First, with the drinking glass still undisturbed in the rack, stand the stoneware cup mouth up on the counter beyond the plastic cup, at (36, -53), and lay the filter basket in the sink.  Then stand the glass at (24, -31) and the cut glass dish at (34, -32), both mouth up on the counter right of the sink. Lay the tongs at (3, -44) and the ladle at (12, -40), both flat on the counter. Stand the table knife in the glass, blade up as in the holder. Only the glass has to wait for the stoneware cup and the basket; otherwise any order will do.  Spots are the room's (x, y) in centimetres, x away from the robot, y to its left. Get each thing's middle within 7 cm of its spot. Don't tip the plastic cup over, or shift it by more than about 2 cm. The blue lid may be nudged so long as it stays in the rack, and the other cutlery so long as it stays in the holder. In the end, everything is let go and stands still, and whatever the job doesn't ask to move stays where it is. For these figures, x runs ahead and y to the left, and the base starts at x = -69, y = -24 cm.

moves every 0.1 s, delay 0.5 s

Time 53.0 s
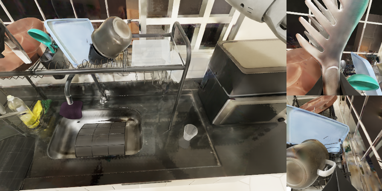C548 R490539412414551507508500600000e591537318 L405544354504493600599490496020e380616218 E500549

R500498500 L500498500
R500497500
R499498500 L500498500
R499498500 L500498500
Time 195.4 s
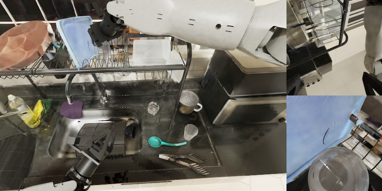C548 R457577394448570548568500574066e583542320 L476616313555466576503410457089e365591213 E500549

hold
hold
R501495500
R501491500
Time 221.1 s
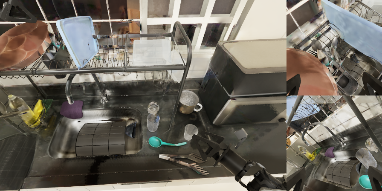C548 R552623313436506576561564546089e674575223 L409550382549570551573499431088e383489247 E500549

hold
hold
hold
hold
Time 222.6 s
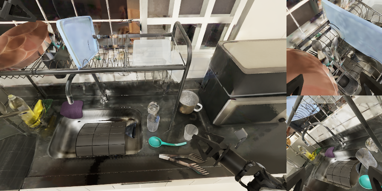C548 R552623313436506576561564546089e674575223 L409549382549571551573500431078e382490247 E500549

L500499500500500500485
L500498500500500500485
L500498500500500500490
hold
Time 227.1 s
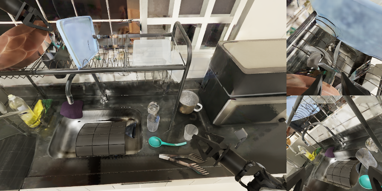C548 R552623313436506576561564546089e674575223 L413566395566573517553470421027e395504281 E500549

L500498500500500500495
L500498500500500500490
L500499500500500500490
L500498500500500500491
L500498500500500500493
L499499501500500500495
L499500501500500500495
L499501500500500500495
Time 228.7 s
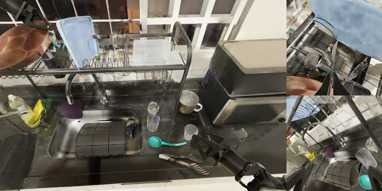C548 R552623313436506576561564546089e674575223 L414565395567573516552471420005e395504281 E500549

L500482506
L500472509
L501458514
L502447518
L503454515503501500505
L504468510
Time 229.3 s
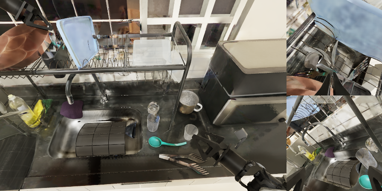C548 R552623313436506576561564546089e674575223 L413565395567573516552469420004e396504282 E500549

L502485504
L502493499
L501494497
L502493497
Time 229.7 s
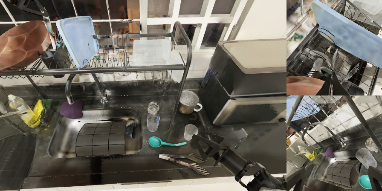C548 R552623313436506576561564546089e674575223 L413552400566573516553469421003e400504286 E500549

L502492497
L502492497
L501494498
L500494499
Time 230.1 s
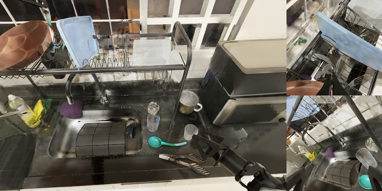C548 R552623313436506576561564546089e674575223 L414548403565574517554471421002e403504288 E500549

L500495499
L500497500
L501498500
hold
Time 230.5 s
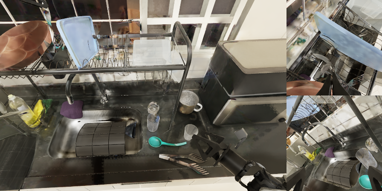C548 R552623313436506576561564546089e674575223 L414548402566573516553470421002e403505288 E500549

hold
L500490498
L500481496
L499465490
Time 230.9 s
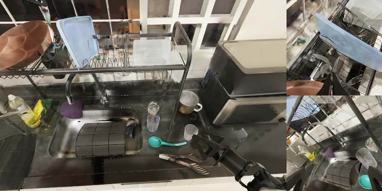C548 R552623313436506576561564546089e674575223 L414547402566573517553470420002e403504288 E500549

L498453485502499501500
L496462475506497501500
L494476468508495500500
L491491463507495499500e463478441
L488497457508494499500e457485434
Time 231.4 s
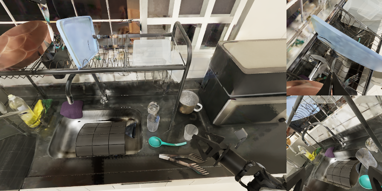C548 R552623313436506576561564546089e674575223 L414543401567573516552469420002e403502287 E500549

L490496457508494499500e458490433
L494494464507496499500e468494446
L496494465508496499500e469498447
L496496473506497499500e477500459
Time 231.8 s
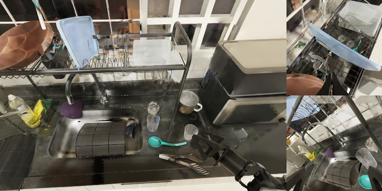C548 R552623313436506576561564546089e674575223 L414531394565573523555476420002e399493275 E500549

L497497481503498499500e485501474
L497497481504498499500
L497501484503498500500
L498497478504498499500
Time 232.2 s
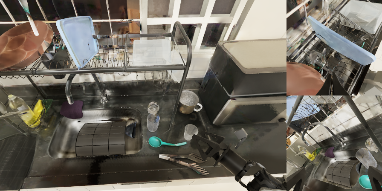C548 R552623313436506576561564546089e674575223 L410531383563570533560482422002e388490258 E500549

L496496483504497500500
L497495478505498499500
L498497481504498499500
L499497486503499499500
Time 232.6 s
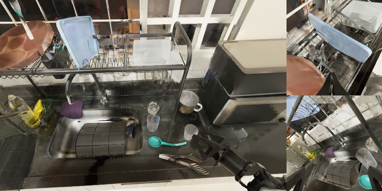C548 R552623313436506576561564546089e674575223 L409531377562568539563487424002e382490247 E500549

L500499486504498500500e487514479
L502503485504497500500e486516478
L504502480504498498500
L502502482504498498500
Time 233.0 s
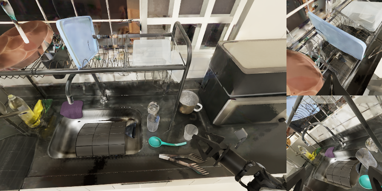C548 R552623313436506576561564546089e674575223 L407531368561566545566491425002e376493236 E500549

L504500481504498499500
L504499484503498500500
L508502484504498499500
L509504488504498499500e492515483
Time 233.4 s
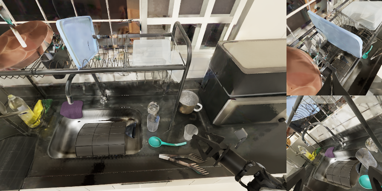C548 R552623313436506576561564546089e674575223 L407533362559564550568495427002e371498227 E500549

L513507485503498499500
L511506487503498499500
L513507484503499499500
L511503488503499499500
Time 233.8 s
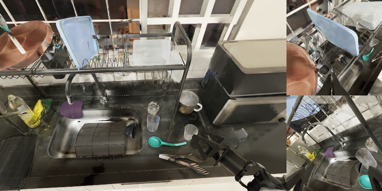C548 R552623313436506576561564546089e674575223 L407535356557561555571497430002e367504218 E500549

L509500492
L510505490503498499500
L508507490503497500500
L516510482503498499500
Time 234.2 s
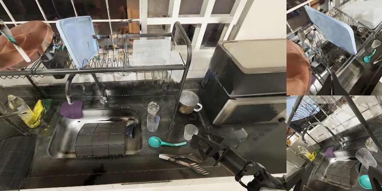C548 R552623313436506576561564546089e674575223 L411540351555558559574499433002e365509211 E500549

L520510479506497499500e501504475
L515507482504498500500e501503480
L517507482504498499500
L519511480506496499500
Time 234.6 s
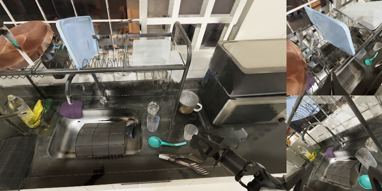C548 R552623313436506576561564546089e674575223 L413543347554556563576500435002e365510206 E500549

L519518476505495499500
L517508482503499499500
L516510491502499501500
L517518496503498502500
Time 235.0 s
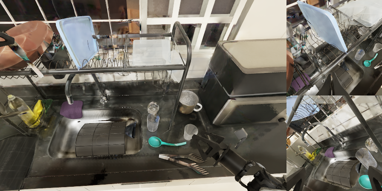C548 R552623313436506576561564546089e674575223 L420549341553552567578502438002e365512199 E500549

L524526493502499501500
L528530496500501502500
L526529504500501503500
L527530506500501502500
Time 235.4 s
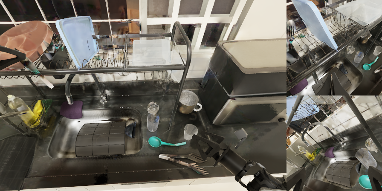C548 R552623313436506576561564546089e674575223 L426555334550548572581504442002e366511192 E500549

L518522503
L520522502499502501500
L520523505500501504500
L525529506500501503500
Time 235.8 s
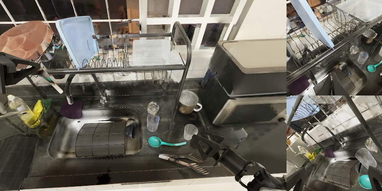C548 R552623313436506576561564546089e674575223 L432563333546547575583508444002e365513194 E500549

L522525501e492532521
L521523502498501501500e493536521
L522521506500500503500
L525524506501501502500
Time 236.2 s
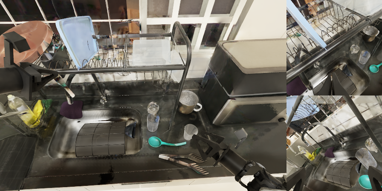C548 R552623313436506576561564546089e674575223 L440572336544548576582513444002e361522204 E500549

L521524500
L513512499
L511511502500501501500
L509510503
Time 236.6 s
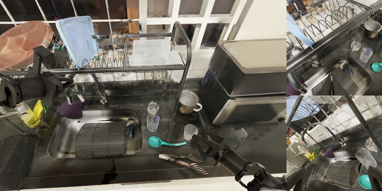C548 R552623313436506576561564546089e674575223 L447582339542550576582517445002e358535213 E500549

L517517502499501501500
L512514502
L516516504500500501500
L513513502
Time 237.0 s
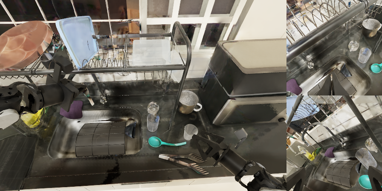C548 R552623313436506576561564546089e674575223 L453590340542551575581517443002e357549220 E500549

L509509501
L512515503500500502500
L519523506501500504500
L528529507
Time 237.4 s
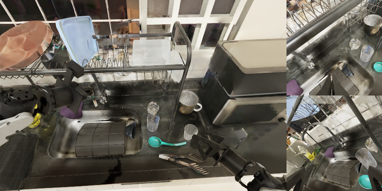C548 R552623313436506576561564546089e674575223 L458595341541552575579520443002e358560224 E500549

L522519504499501500500
L520516506
L520517509502499502500
L525523509
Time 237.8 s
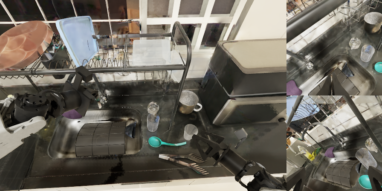C548 R552623313436506576561564546089e674575223 L462600343539552576579523444002e360571228 E500549

L522516502500501500500
L522510503501499497500
L525508506502497495500e517522513
L535514505502497493500e523529515
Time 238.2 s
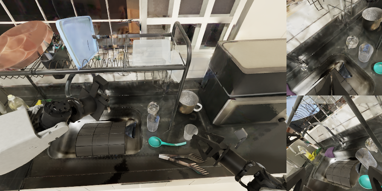C548 R552623313436506576561564546089e674575223 L470610345538553576579525443002e366587234 E500549

L527508500500499494500
L525501503502497493500
L527504504503495491500
L537510501502496489500
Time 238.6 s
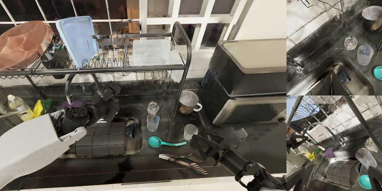C548 R552623313436506576561564546089e674575223 L478617347537552577580525445002e372599238 E500549

L531511496500499492500
L527509499500498493500
L527507503502495492500
L531509503502495491500
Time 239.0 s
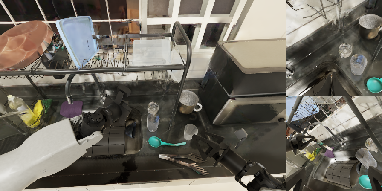C548 R552623313436506576561564546089e674575223 L488621348537547580584519450002e380609242 E500549

L529509497500499492500
L519509501500499495500
L511508506501498497500
L510509507
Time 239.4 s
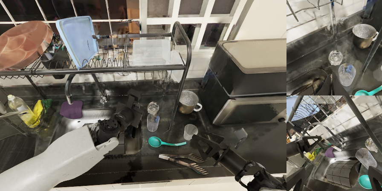C548 R552623313436506576561564546089e674575223 L499625349539541583588510454002e389620244 E500549

L512507503500500498500
L510505502501499498500
L507502502
L506504502
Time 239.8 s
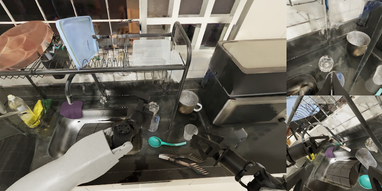C548 R552623313436506576561564546089e674575223 L509628349541537584590502456002e398628244 E500549

L504504503
L502505504
L503504503
L503501502e505503498
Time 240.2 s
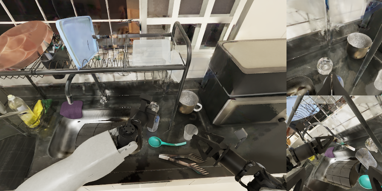C548 R552623313436506576561564546089e674575223 L512632351539535585591500458002e402631245 E500549

L502499501
L502498499
hold
hold
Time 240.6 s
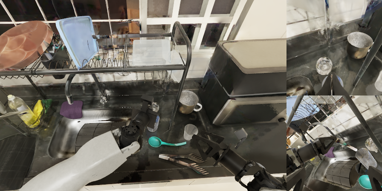C548 R552623313436506576561564546089e674575223 L513634352539535585591500458002e403632245 E500549

hold
hold
hold
hold
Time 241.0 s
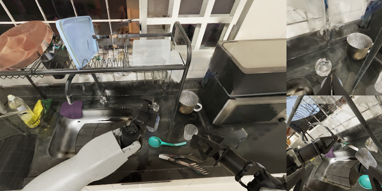C548 R552623313436506576561564546089e674575223 L514634353539534585591500458002e405633245 E500549

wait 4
L500504501499500500500
L500509502498500501500
L501519504496500502500
L502526505494500502500
L504529506493500503500
L504529507492500503500
L506525511490500504500
L506521514488500506500
L508514516487500506500
L508510516488500505500
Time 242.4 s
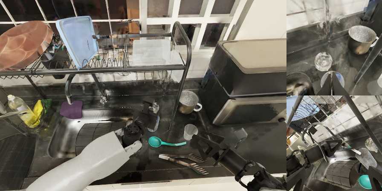C548 R552623313436506576561564546089e674575223 L514641354538539584591500458002e406634245 E500549

L507504513492500503500
L504503511494500503500
L503505509494500503500
L502505509494499503500e502489520
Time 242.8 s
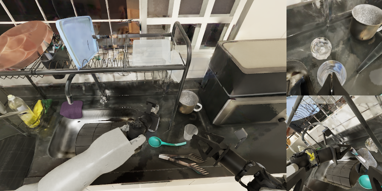C548 R552623313436506576561564546089e674575223 L516655357535557575591500458002e412636249 E500549

L502500507497499501500e496486520
L501496508498500501500
L496498510498499502500
L499504507496500503500e500489516
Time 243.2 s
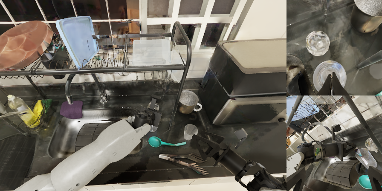C548 R552623313436506576561564546089e674575223 L519660361531568567590500457002e418637256 E500549

L501502504497500502500e496486517
L500496507499500501500
L497495510499499501500
L498498505
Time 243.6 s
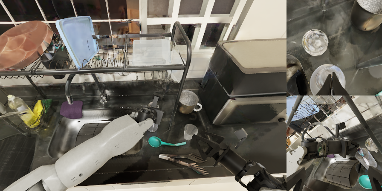C548 R552623313436506576561564546089e674575223 L520661363530572563591499458002e419634262 E500549

L498499503e496492507
L500498501e496492506
L499495503
L496495505
